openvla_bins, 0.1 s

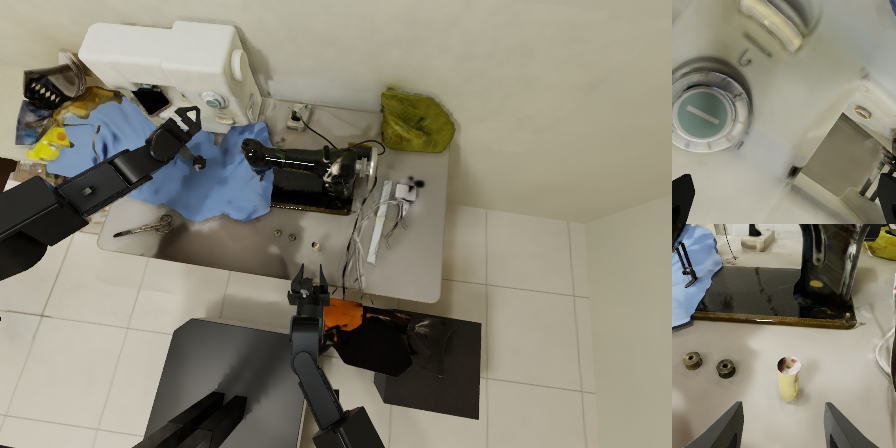R -64 117 797, 2 -82 58, 100 3 0, 43. L -408 -285 822, 16 -77 62, -79 27 54, 100. Camera 891, 0 -27 -96

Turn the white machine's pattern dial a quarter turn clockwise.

128 128 128 128 128 128 112 126 129 126 128 129 127 255
